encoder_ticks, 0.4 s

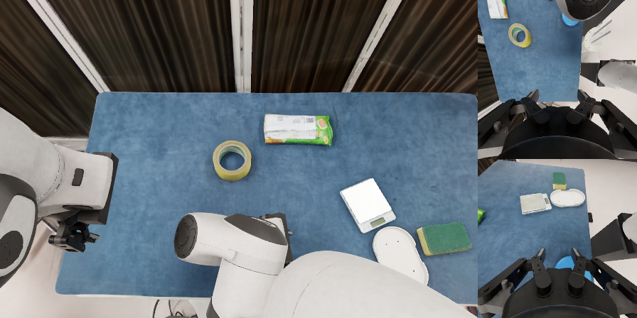R joints 23 7 18 -150 -39 125 109, 302 -114 79, 4 -60 -80, -99 -13 5, 57. L joints -1 -40 0 -153 0 112 44, 331 243 316, 0 0 -100, -100 1 0, 85. Camera 224 -13 849, 36 3 -93, 3 -100 -2
2306,2128,2249,341,1602,3469,3289,57,2039,1590,2045,308,2045,3326,2554,85

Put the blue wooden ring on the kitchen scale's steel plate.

2354,2241,2270,443,1634,3377,3373,57,2039,1590,2045,308,2045,3326,2554,85
